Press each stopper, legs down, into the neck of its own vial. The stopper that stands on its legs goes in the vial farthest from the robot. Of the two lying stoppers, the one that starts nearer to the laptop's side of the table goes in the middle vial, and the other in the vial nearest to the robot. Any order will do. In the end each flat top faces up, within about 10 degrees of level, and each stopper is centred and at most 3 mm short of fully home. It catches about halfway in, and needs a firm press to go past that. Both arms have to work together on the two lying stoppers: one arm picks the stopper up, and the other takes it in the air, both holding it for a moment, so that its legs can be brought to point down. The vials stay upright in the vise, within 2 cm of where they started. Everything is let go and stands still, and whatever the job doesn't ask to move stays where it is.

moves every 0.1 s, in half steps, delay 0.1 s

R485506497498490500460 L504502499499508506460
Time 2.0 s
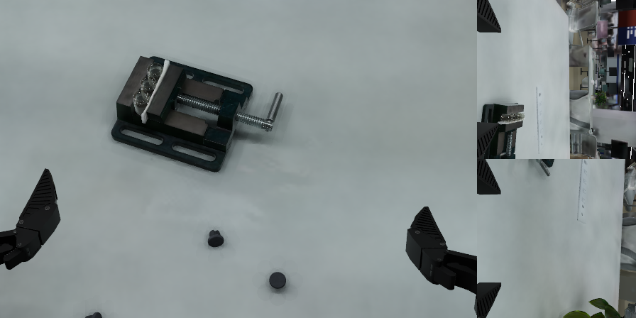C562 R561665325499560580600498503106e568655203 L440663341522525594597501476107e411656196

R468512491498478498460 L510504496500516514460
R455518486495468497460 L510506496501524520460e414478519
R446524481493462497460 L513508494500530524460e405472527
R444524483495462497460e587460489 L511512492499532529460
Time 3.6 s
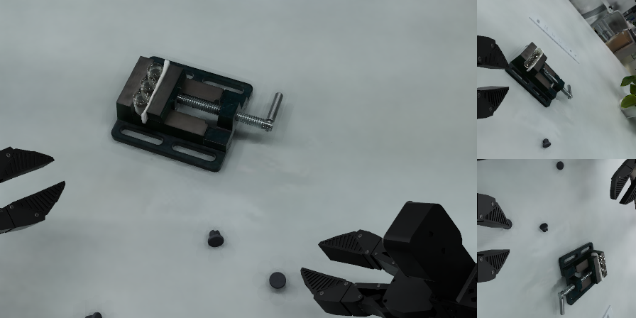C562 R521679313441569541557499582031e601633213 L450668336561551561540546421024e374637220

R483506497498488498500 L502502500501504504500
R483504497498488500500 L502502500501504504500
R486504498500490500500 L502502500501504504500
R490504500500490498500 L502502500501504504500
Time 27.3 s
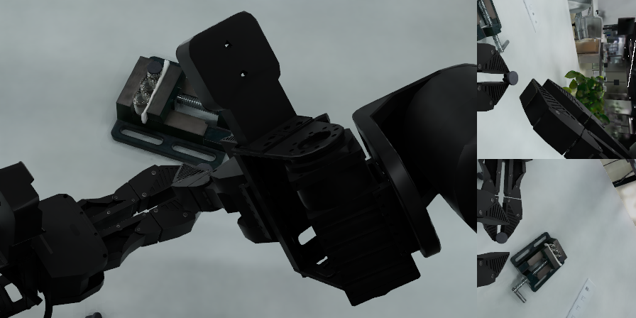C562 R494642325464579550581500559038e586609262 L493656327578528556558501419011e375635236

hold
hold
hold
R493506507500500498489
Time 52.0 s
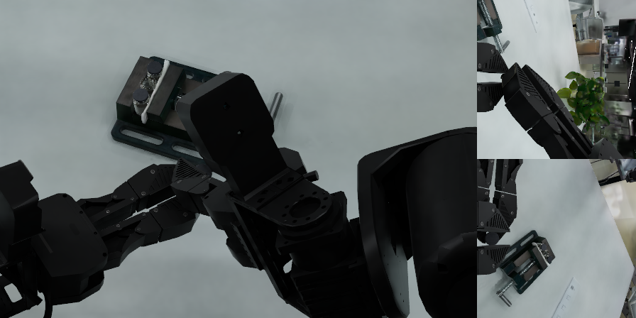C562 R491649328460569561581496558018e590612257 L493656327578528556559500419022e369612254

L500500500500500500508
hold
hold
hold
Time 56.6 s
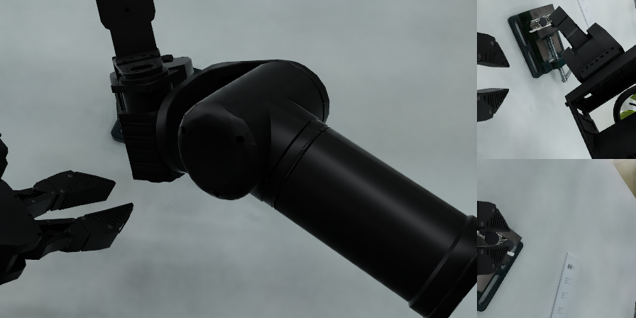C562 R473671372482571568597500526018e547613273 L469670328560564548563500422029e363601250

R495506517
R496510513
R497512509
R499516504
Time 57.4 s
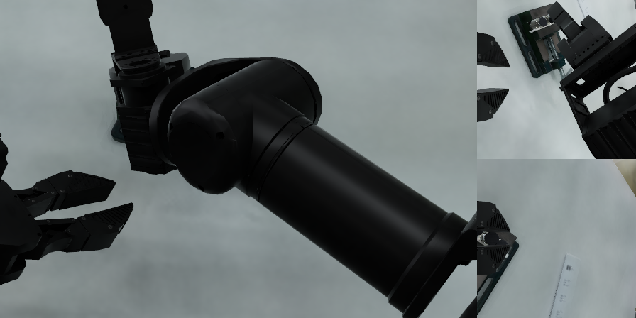C562 R472675376481570569597501526018e543613273 L469670328560564548563500422029e363601250

R502518500
R500512498
R500508498
R502506498
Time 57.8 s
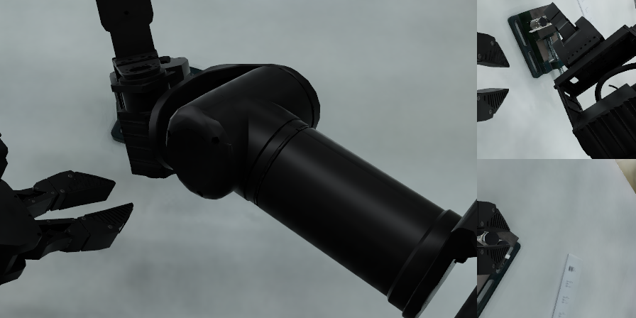C562 R472677376482570569597500526018e543612273 L469670328560564548563500422029e363601250

R502504498
R502504498
R502504498
R502504498
R500504498
R500504498
R500504498
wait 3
R500502498500500500514
R500502498500500500509
R500502498500500500507
R501494504
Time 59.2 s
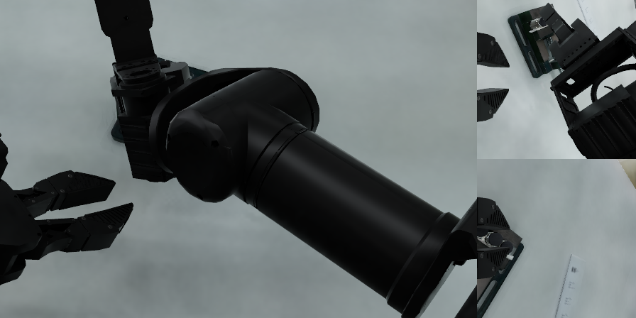C562 R472678375482571568596500526025e543612273 L469670328560564548563500422029e363601250

R501492504
R501494504
R501494504
R501488504
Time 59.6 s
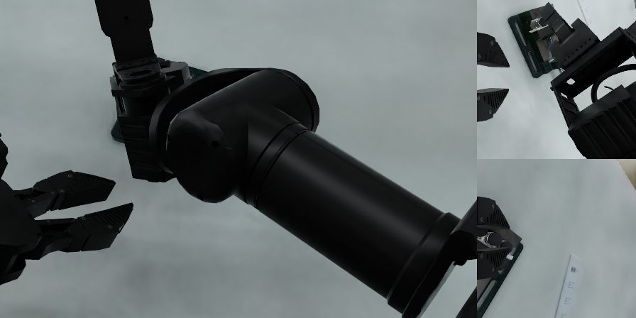C562 R472678375481571568596500526025e543612273 L469670328560564548563500422029e363601250

R500480502
R500478502
R500478502
R502486502500500500482
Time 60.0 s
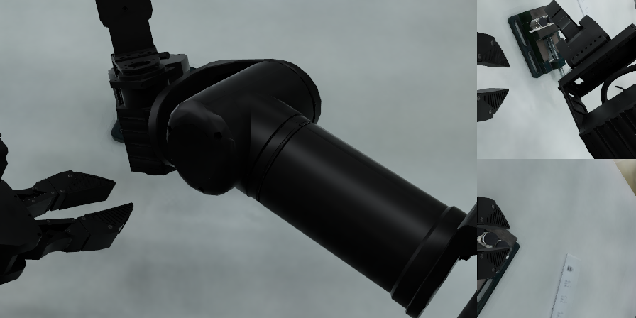C562 R472674376482571568597500526025e543611274 L469670328560564548563500422029e363601250

R500494500500500500482
R500500498500500498486
hold
hold
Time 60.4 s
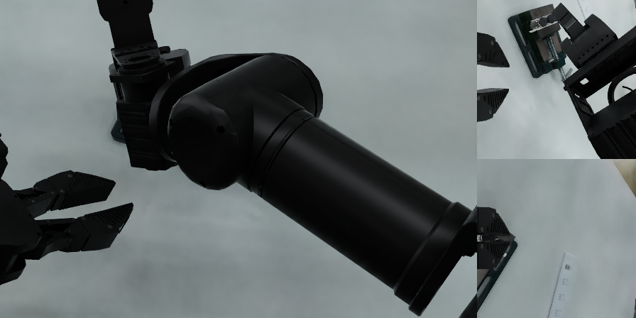C562 R473673376482570569597500526005e544611274 L469670328560564548563500422029e363601250

hold
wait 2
R500510500
R500518500
R500522498
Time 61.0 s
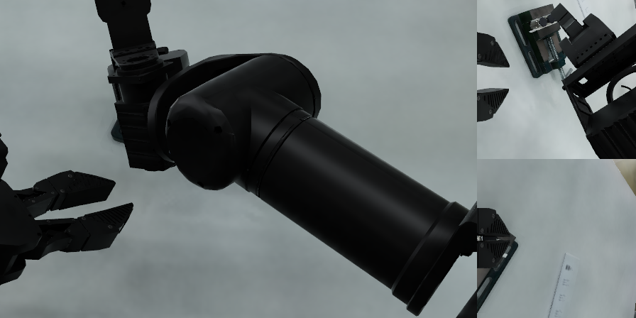C562 R473674376482570569597499526005e543611274 L469670328560564548563500422029e363601250

R499522496
R501520496
R501520494496500501500
R503520491e500496502
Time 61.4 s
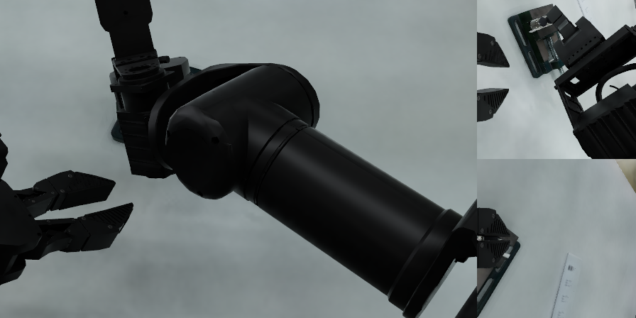C562 R472677376482570569597500526005e543612274 L469670328560564548563500422029e363601250

R504520489
R504522487497498496500
R504522489
R504522489
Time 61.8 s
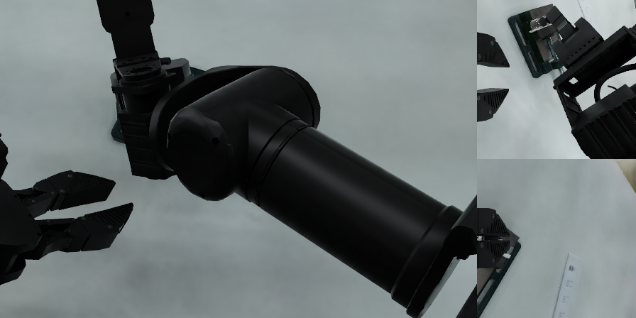C562 R472677376482570569597500526005e543611274 L469670328560564548563500422029e363601250

R504522489
R504522489
R504522487
R504522487
R504522487
R504522489
R503510493
R500498500500500500500
R501478496500500500525
R503458491500500500525
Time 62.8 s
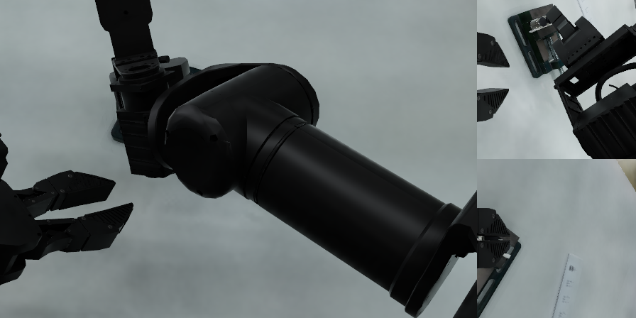C562 R472676375482571568597500526010e545611274 L469670328560564548563500422029e363601250

R511460468500500500520
R517474444500500500508
R517494436
R517500434
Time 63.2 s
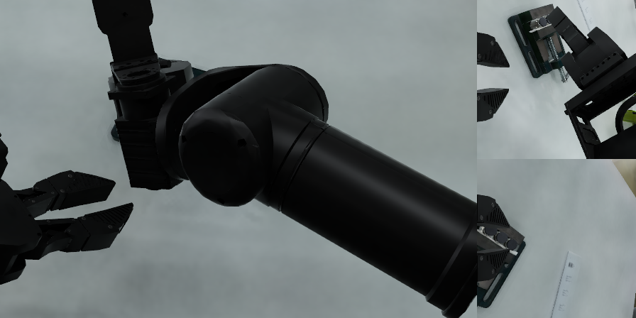C562 R475670366483571568597499526029e553612273 L469670328560564548563500422029e363601250

R517498434
R515500436
R509500460
R509500468
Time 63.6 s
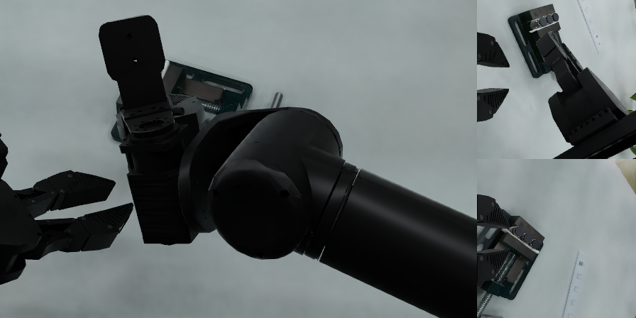C562 R478669355482571568597499526029e561615270 L469670328560564548563500422029e363601250

R511498470498500500500
R509500470
R508500476
R506502479
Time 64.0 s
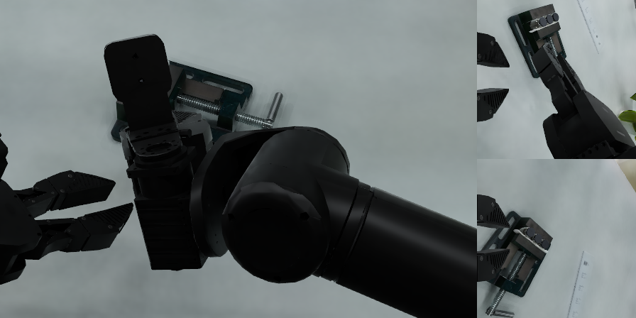C562 R479668350482572568596499526029e565617269 L469670328560564548563500422029e363601250

R505500483
R505500485
R505500485
R507502484
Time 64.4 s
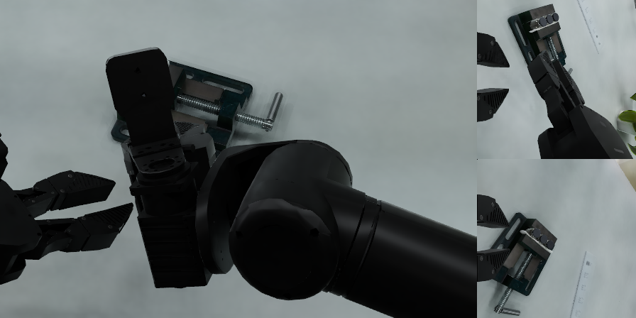C562 R480668346482572568596499526029e567617268 L469670328560564548563500422029e363601250

R506502487
R503502493
hold
hold
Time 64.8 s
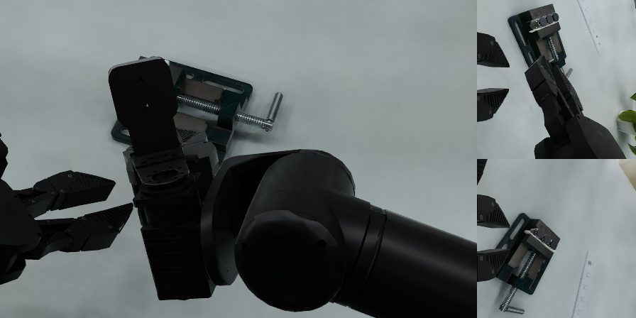C562 R480668345482572567596499526029e568618267 L469670328560564548563500422029e363601250

hold
hold
hold
hold
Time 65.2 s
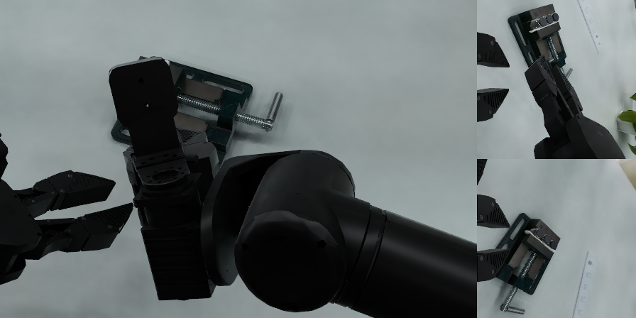C562 R480668345482572567596499526029e568618267 L469670328560564548563500422029e363601250

hold
hold
hold
hold
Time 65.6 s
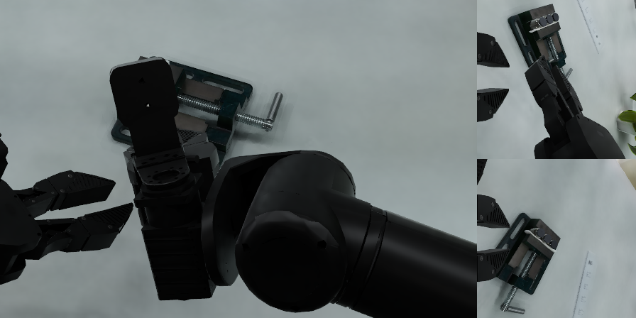C562 R480668345482572567597499526029e568618267 L469670328560564548563500422029e363601250

hold
hold
hold
hold
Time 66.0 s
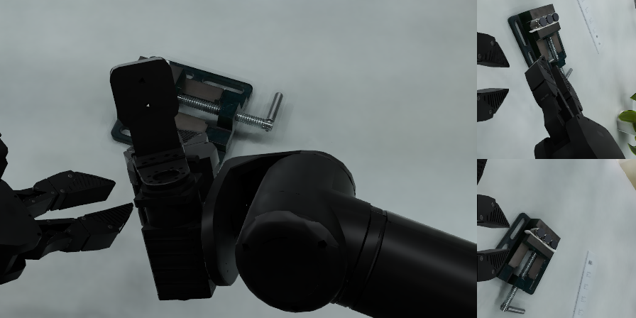C562 R480668345482572567597499526029e568618267 L469670328560564548563500422029e363601250

done
